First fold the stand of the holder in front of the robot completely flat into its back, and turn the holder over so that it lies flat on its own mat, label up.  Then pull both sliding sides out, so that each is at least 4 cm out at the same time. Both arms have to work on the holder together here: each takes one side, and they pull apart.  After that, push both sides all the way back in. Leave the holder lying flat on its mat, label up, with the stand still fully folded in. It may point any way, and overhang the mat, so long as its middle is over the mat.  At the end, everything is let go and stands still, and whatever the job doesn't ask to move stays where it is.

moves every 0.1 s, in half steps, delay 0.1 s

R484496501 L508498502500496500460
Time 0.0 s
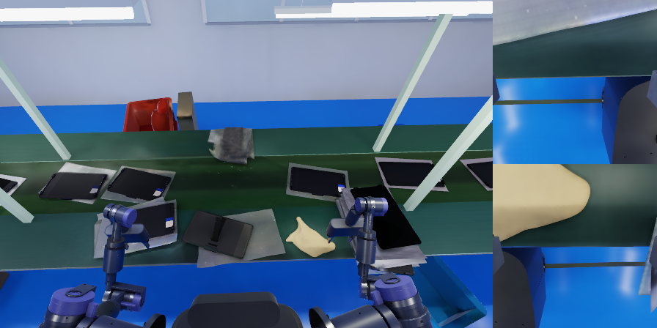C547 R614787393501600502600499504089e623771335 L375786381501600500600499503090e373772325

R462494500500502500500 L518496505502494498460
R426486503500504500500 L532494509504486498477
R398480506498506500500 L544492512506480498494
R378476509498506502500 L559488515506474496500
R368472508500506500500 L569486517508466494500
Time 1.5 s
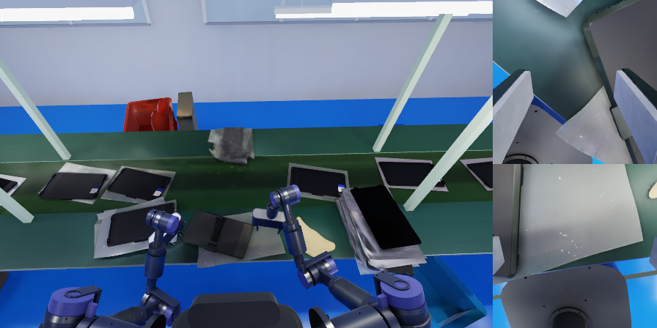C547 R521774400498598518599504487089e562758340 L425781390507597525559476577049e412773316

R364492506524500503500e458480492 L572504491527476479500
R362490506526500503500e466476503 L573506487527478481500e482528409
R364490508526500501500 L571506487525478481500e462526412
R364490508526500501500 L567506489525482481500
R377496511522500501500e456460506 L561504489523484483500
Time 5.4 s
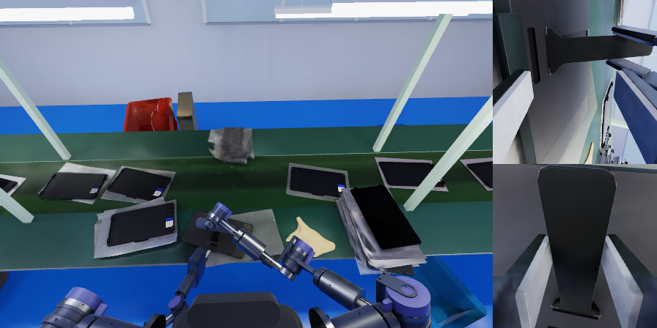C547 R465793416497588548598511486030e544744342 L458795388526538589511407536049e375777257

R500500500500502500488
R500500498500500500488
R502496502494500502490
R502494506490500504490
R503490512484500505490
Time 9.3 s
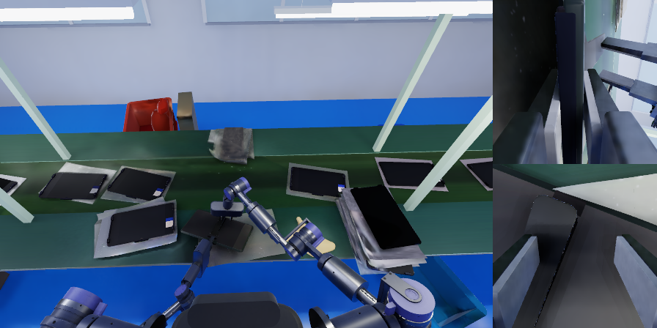C547 R475802429488597519599511504046e549733357 L461797400527537589512407535010e381780265

R500524500
R500518500
R500514498
R506488500
R510464504
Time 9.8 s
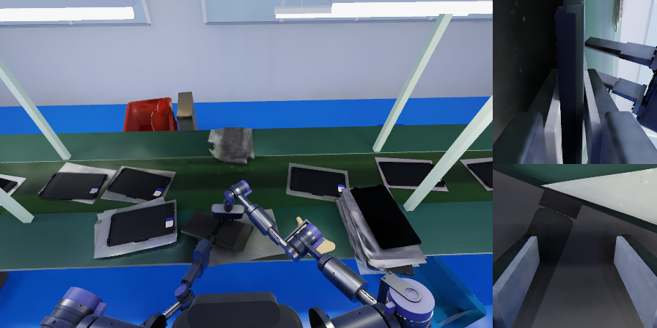C547 R476804429489598519599511504046e551735357 L461797400527537589512407535010e381780265

R528442493
R547424482
R553430480
R553442476
R531470485e514522491
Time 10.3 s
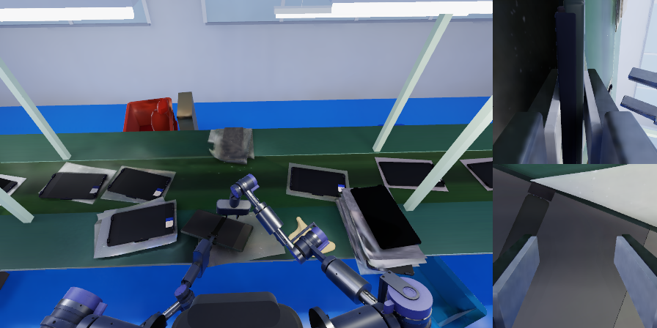C547 R486787425489598519599510504046e556740357 L461797400527537589512407535010e381780265

R510494496e500510492
hold
hold
hold
R522496501500500500485 L498498500
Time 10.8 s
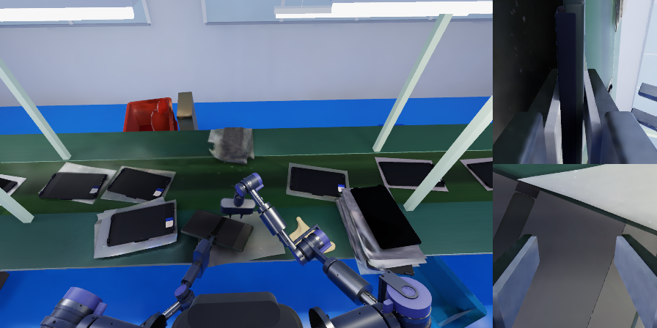C547 R489786424489598519599510504040e561744357 L461797400527537589512407535010e381780266

R546492502500500500485 L500496500
R586486502500500500495 L500488502498500500491
R620478503 L500478504496500502491
R632480506498500500500 L504460508488500503491
R632486504496498498500 L505446514482500505491
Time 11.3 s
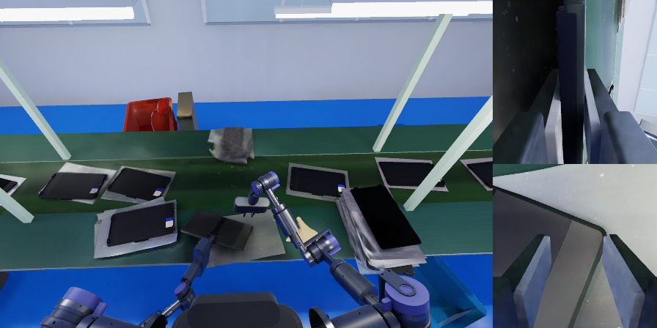C547 R512781425489598519599511505031e572749358 L461794400526543586512410541009e386780274

R628494502492494494500 L511430529470502511491
R622502501490492492500e560512511 L512418539459502516491
R620504503488490491500e558506511 L516400539453510524491
R620506501486490491500 L516386539450518534491e617418755
R618504501486490491500 L517386529456532542491e581384746
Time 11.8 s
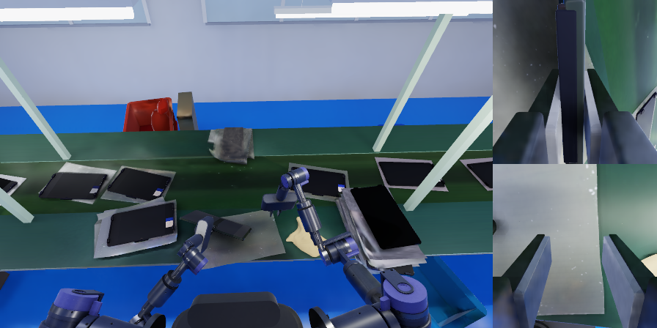C547 R545781425494600508599504514031e590753361 L464775407517579558531439573009e405773312

R616504501486490491500 L513392519462548548491
R586502502490494494500 L513414515472562547491
R558502503494498496500 L515436513478572541491
R528502501 L516458509486578537491e484412587
R508500500 L516472507491582534491e473426571
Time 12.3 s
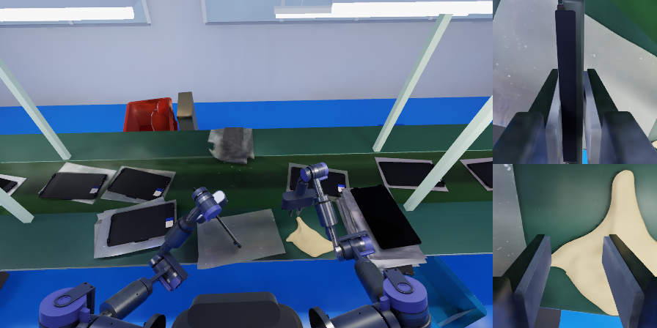C547 R564782426499600501598501519031e602752364 L468756409504596526591486539009e417745354

L516484505495582530491
L520488503499582526491
L524494501503584526491
L528498501505586526491
Re490502498 L532506499509584528491
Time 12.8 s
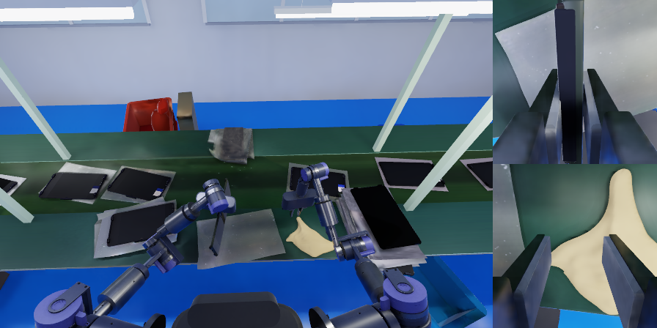C547 R565782426499600500598501519031e602752364 L475755409499597525591511460009e413733364

Re488502497 L536510498515582531491
L542524494520578535491
L546534492526574539491
L548558490536564544491
L550576490544554546491
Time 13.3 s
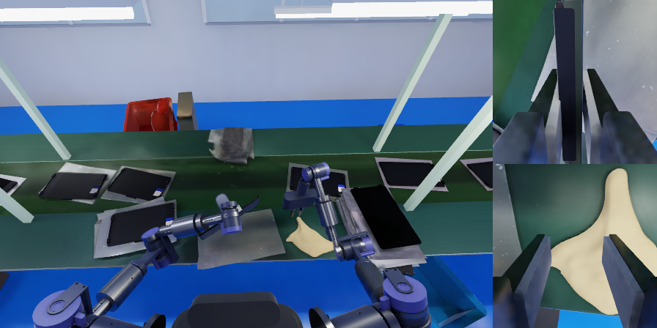C547 R565782426499600500598501518031e602752364 L485763408491587548544547423009e414731364

L541590480552536542491
L531594473559524535491
L521586467551514526491
L514574465545506518491
L509554472532504511491
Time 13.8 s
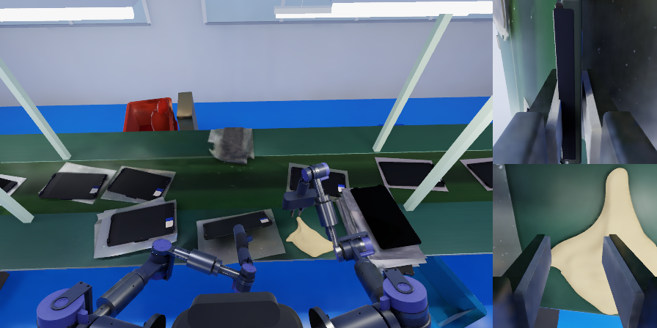C547 R565782426499600500598500519031e602752364 L492787402482550585511587451009e421739356

L507538482518504507491
L504522492510502504491
L502512496504502504491
L502506498
hold
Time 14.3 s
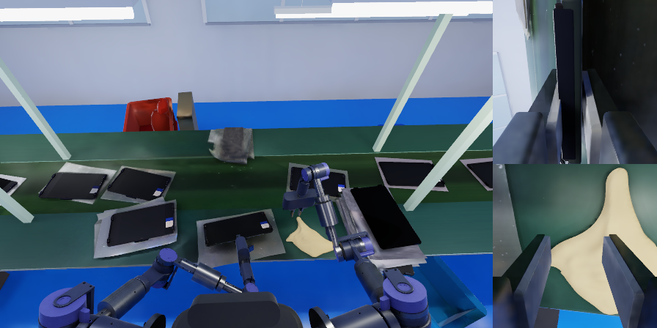C547 R565782426499600500598500519031e602752364 L493792399481541589509591461009e425744351

hold
hold
L502510494498502502522
L502518490494502500522
L503534484488500497510
L505546478486500497500
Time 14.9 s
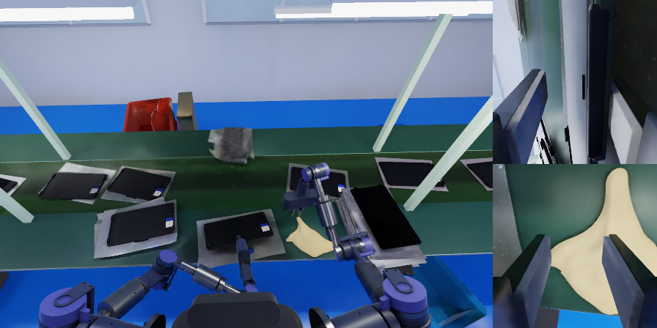C547 R565782426499600500598500519031e602752364 L493797397482545587509589456031e425746349

L505544478486500497500
L505536480488500497500
L505524478490502500500
L505516474492502500500
L505504470492500500500
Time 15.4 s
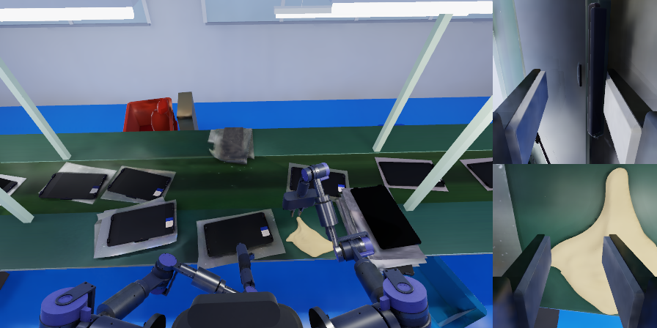C547 R565782426499600500598500519031e602752364 L494806391483555582511584446031e424748347

L505496466492500500500
R498500500 L501480472486496493500
R498500498 L495464478479490487500
R483504487 L476462491475470469500
R467506479 L458466502472452455500
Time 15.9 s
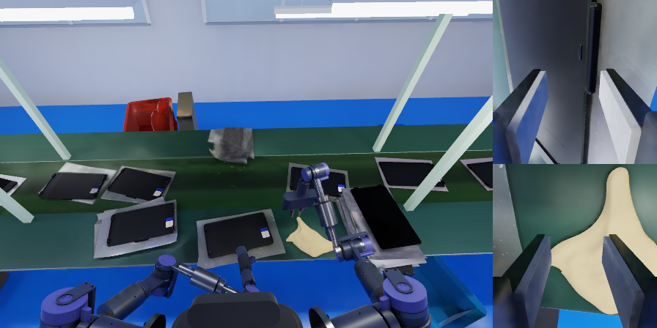C547 R564782425499600500598501518031e600753363 L494800384484570570529571436031e421750346

R447510466 L448470508470444451500
R434514455 L446474508470440449500
R430520453 L436480507470436453500
R430524453 L426486509470434459500
R432532453 L415496510467430467500
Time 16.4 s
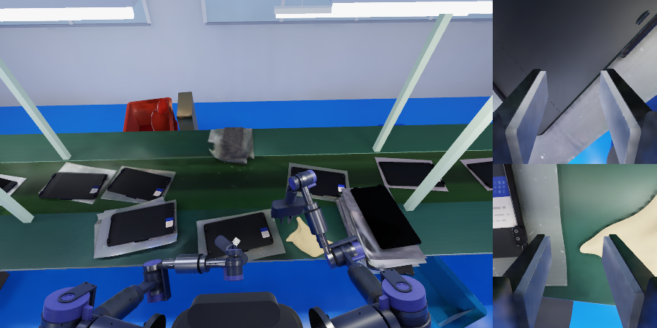C547 R546788413499600500598501518031e590758356 L475793386490594534590523464031e408757344

R434538455e454522460 L407504512463426472500
R448540464e462520462 L409508512463430476500
R459540472 L413508510465432476500
R477536485 L440520507475454485500
R492534494 L466532504486476491500
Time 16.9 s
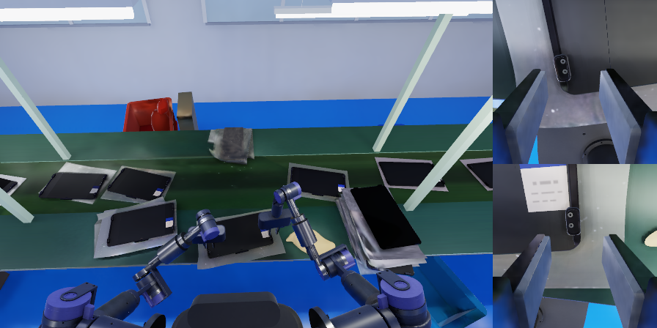C547 R535797406499600500598501519031e584762349 L454796388498600502599502515031e400762340

R498524496 L484528501494488496500
R498514498 L494522500
R500506500 L498512500
hold
hold
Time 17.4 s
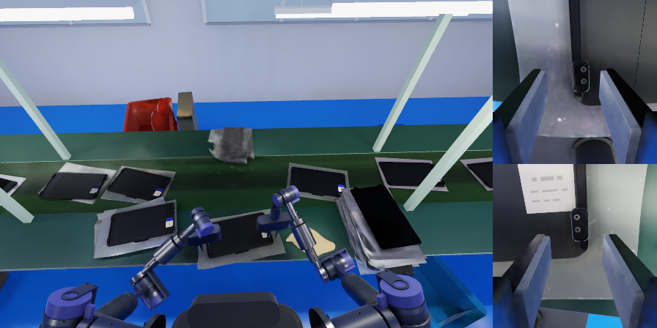C547 R535800405499600500598501519031e584764347 L454801388500600499598500520031e398765338

hold
R500510504500494500500 L504508496500496500500
R504520510500490500500 L510516492500492500500
R504528508500494500500 L508524492500494500500
R502532506500496500500 L506528494500496500500
R502524502 L502522496
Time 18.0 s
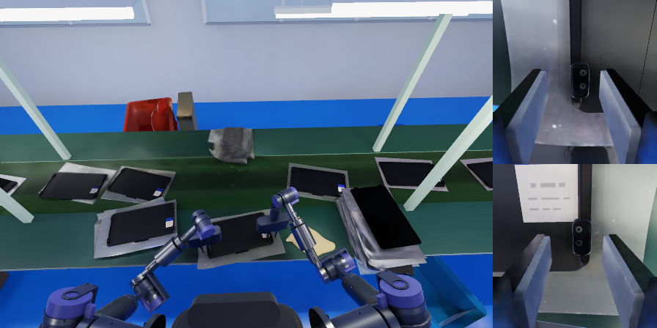C547 R534806407499600500597501524031e585764347 L454806387500600499597500525031e398766336

R502516500 L500516498
R500508498 L500508500
hold
hold
hold
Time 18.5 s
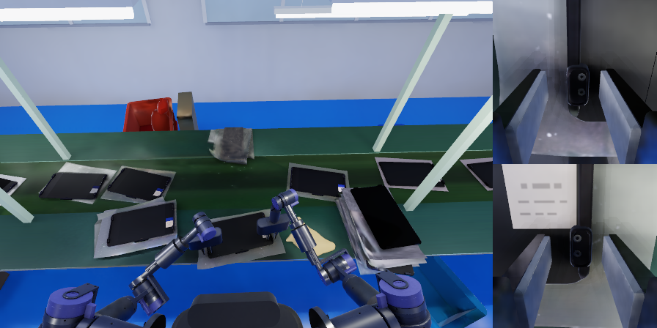C547 R535808407499600500597501524031e585765346 L455808386500600499597500525031e398767334

R500500500500500500477 L500500500500500500478
R500500500500500500477 L500500500500500500478
R498500500500500500494 L500500500500500500494
R500500500500500500494 L500500500500500500494
R500500500500500500494 L500500500500500500494
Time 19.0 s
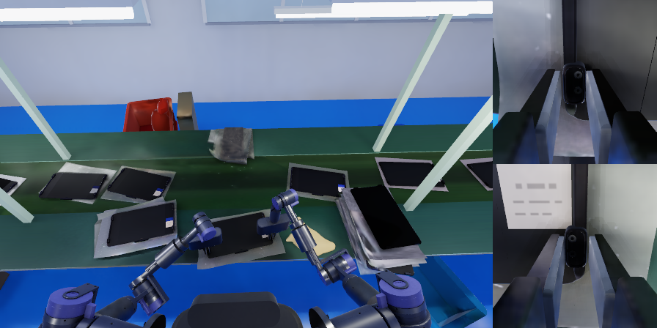C547 R535808407499600500597501524014e586765346 L455808386500600499597500524015e397767334

R502500502 L496500500
R506500502 L494500498
R516498503 L484498495
R528496507 L474496493
R536498510 L466498493
R538500510 L462498490
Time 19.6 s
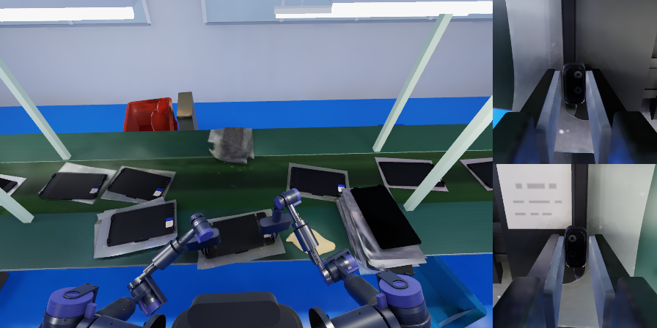C547 R539808408499600500597501525014e589765346 L451807385501600499597500524015e394768333

R538500508 L462500490
R538500508 L462500490
R530500507 L472500493
R520500505 L482502497
R510500502 L490500498
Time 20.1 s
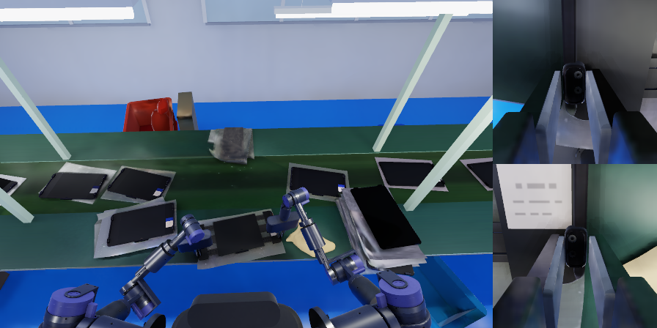C547 R547808410499600500597501525014e594766347 L443807383501600499597500524014e389769331

R504500500
hold
hold
R492500498 L508500502
R484500497 L518500505
R472500493 L528500507
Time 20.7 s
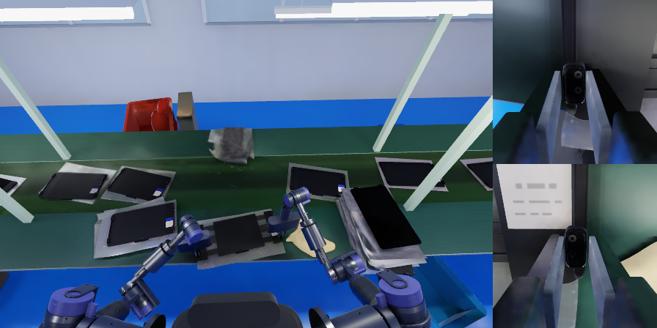C547 R547808410500600500597500524014e593766346 L443807384499600499597501524014e390769331

R462500490 L538500510
R458500488 L542498512
R456500488 L542498510
R462500490 L536500508
R468500493 L530500507
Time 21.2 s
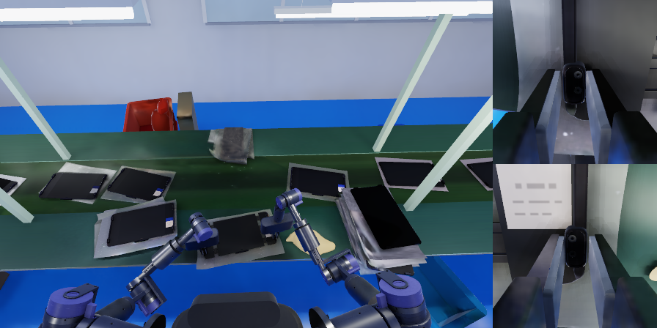C547 R538808407500600500597500524014e588765346 L452808386499600499597501524014e396767334

R476500495 L522498507
R482500495 L518498505
R492500498 L508500502
hold
R500502500 L498502500
